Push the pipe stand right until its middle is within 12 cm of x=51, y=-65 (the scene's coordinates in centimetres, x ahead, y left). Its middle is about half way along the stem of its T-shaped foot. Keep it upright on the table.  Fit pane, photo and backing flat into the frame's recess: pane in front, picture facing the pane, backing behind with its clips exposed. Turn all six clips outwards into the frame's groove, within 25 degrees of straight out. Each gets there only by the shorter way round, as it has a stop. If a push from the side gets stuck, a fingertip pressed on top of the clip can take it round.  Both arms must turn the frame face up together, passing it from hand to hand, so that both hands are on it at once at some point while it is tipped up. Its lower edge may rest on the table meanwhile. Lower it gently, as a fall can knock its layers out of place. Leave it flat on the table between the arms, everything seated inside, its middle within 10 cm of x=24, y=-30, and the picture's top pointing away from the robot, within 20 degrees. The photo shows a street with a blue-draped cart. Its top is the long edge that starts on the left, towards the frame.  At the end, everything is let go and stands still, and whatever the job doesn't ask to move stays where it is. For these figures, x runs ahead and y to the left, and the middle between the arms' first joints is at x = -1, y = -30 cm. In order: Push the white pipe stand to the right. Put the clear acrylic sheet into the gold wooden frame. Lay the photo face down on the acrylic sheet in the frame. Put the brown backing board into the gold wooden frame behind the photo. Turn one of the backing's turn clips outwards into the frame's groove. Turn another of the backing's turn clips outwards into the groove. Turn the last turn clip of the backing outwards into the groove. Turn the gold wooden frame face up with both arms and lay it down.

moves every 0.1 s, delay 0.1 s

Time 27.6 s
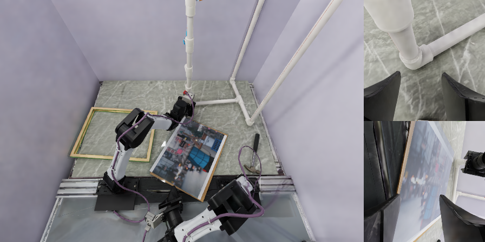C559 R497700278460538583500409541051 L519699403542532585590499456053

R506503503501500496500 L479479463476498510474
R504501501 L478490460473499512485
L476493459472499513476
L474492458472499512485
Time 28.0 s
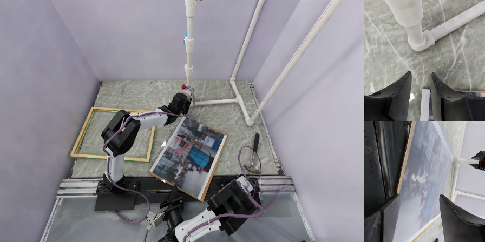C559 R499701279461538584498409541051 L513692394537551578590499457024

L471494459473499512479
L468496461473498511488
L468505464473498512494
L467511469473498512500
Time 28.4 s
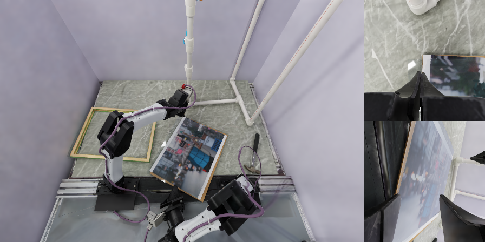C559 R499701279461538584496409540051 L508694383531573561590498457000

L471517478475497511500
L476525484476497511500
L481531487478498510500
L485523488483498508500
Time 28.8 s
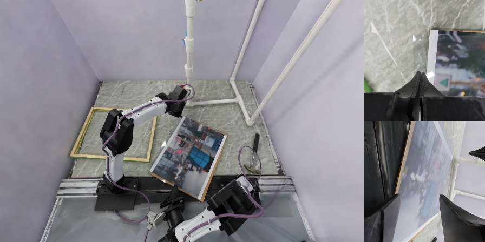C559 R499701279461538584496408540051 L502697379522586545591498459000

L488515491487499506500
L491507495490498504500
L494505499491498504500
L493508499491498504500
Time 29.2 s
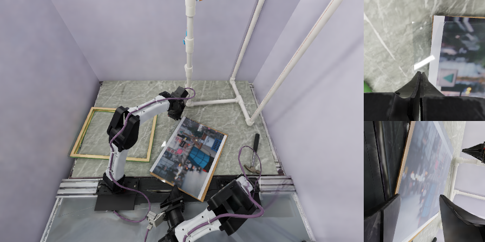C559 R499701279461538584496408540051 L500703376517592534591498459000

L492510498491498505500
L491509497491498504500
L491508498492498504500
L492504498493498503500
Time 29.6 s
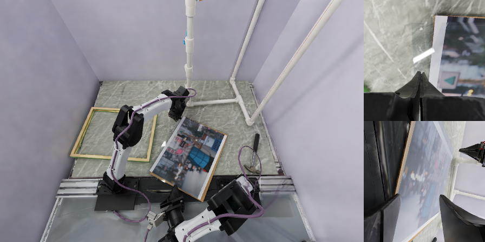C559 R499701279461538584496408540051 L500707376514595528591498459000

L493501498495498503500
L493499498497499502500
L494497498498499502500
L494497499
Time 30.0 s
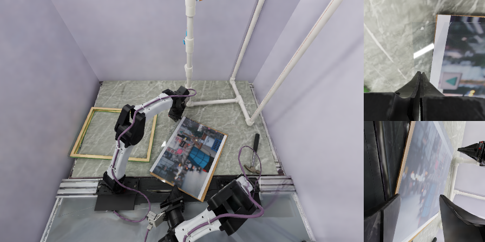C559 R499701279461538584496408540051 L499708376513596524591498460000

L494497499
L495497500
L496498501
L497500501
